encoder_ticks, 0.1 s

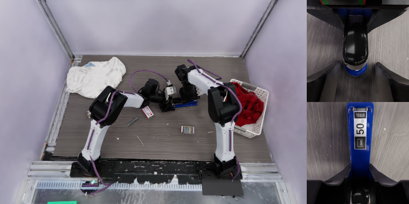R joints 22 122 95 -66 13 105, 373 -157 37, 3 -22 -98, -99 -13 0, 25. L joints -37 129 74 21 42 23, 363 -96 19, 9 -91 -41, -99 -12 3, 56. Camera -166 -1 948, 50 2 -86, 1 -100 -1
2295,3440,3123,1303,2193,3246,25,1624,3514,2887,2290,2524,2310,56

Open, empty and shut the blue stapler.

2294,3441,3122,1304,2185,3244,0,1618,3522,2903,2297,2511,2304,56
